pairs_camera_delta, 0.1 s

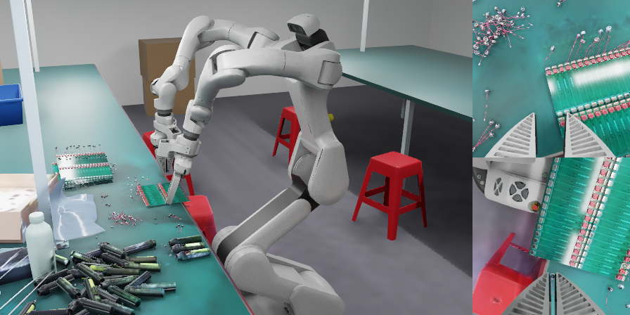R -281 48 2121, -4 89 45, -81 23 -54, 6. L -240 144 1926, -33 90 30, -8 -34 94, 38. Base. Camera 830, 0 -94 -34

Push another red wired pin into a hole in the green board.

R: position x=-13 y=-10 z=-26 rotation rx=-6.5 ry=+4.2 rz=-1.6 grip=-6 | L: position x=+0 y=+0 z=+0 grip=+1
